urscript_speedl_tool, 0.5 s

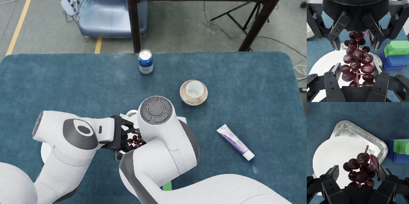R 3 742 156, 0 100 0, 2 0 -100, 74. L -58 734 153, 71 71 1, 2 0 -100, 58. Camera 882, -1 92 38, 100 1 0

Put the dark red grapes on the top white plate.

speedl(in_tool([0.086, 0.001, -0.065, 0.00, 0.00, 0.04]), a=5) # right
rq_move(6) # right
speedl(in_tool([-0.029, 0.000, -0.025, 0.00, 0.00, 0.00]), a=5) # left
rq_move(202) # left
